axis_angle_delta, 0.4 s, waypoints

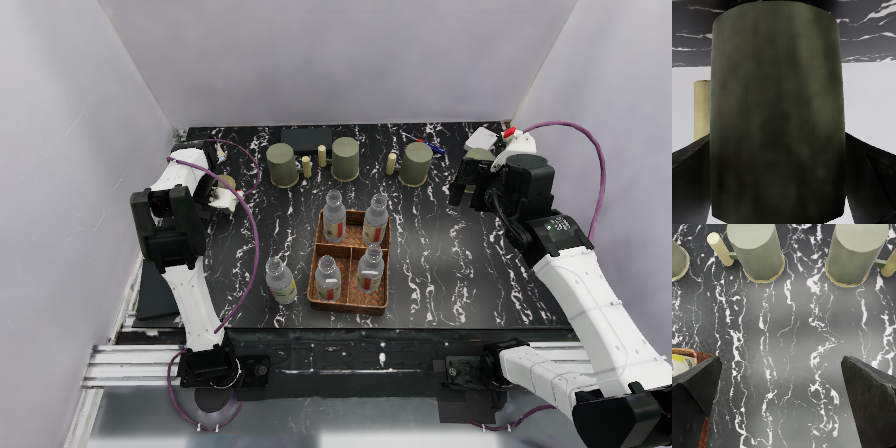R 343 -249 257, 89 3 -46, -2 -100 -9, 90. L 425 493 79, 0 54 -84, -100 -1 -1, 80. Camera -98 44 853, 50 1 -86, 1 -100 -1

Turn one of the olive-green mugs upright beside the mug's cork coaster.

right position: 0.0 0.0 0.0
left position: 0.0 0.3 -0.4; rotation: 0.94 0.34 0.03 4.8; gripper: 9.1
